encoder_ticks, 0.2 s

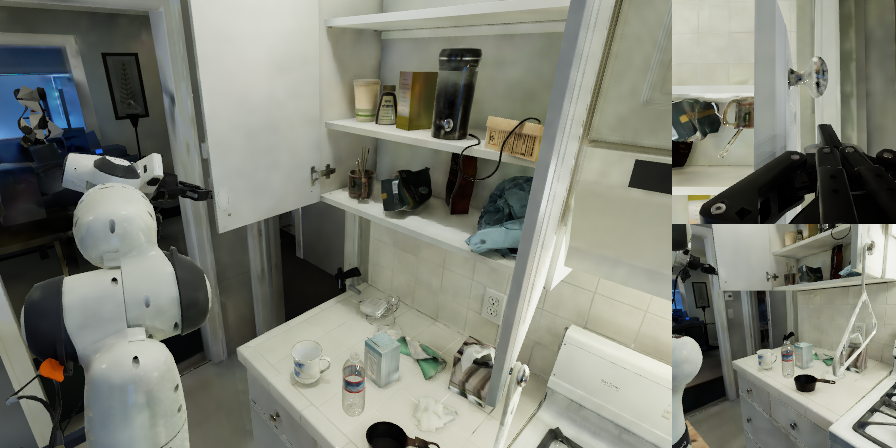R joints 34 8 35 -87 -74 102 90, 474 506 551, 92 -15 -37, 16 99 0, 0. Camera -82 -394 895, 70 59 -39, 64 -77 0
2436,2143,2447,1058,1206,3208,3068,0

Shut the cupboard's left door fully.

2362,1917,2374,822,1315,3392,3044,0
